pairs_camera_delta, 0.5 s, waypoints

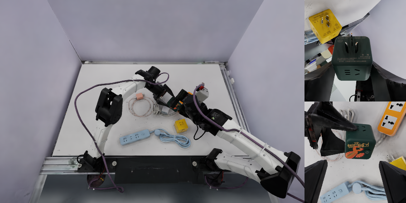R 140 22 752, -13 -38 91, 83 47 31, 84. L 109 1 836, 76 54 37, 63 -75 -19, 58. Camera 853, 0 -52 -86

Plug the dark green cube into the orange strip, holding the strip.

R: position x=+2 y=-1 z=+0 rotation rx=-0.4 ry=+0.2 rz=+0.9 grip=-1 | L: position x=+4 y=-17 z=-16 rotation rx=+0.6 ry=+3.4 rz=-2.5 grip=-40
